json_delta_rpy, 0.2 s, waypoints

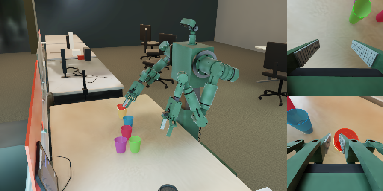R 467 -177 114, 63 18 -76, 42 -90 13, 25. L 398 428 163, 29 -1 -96, -3 -100 0, 85. Camera 983 1680 902, -32 -88 -34, -94 34 0

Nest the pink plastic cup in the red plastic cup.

{"right": {"position": {"x": 0.2, "y": 1.3, "z": 18.8}, "rotation": {"roll": 0.0, "pitch": 0.1, "yaw": 0.4}, "grip": 0.31}}
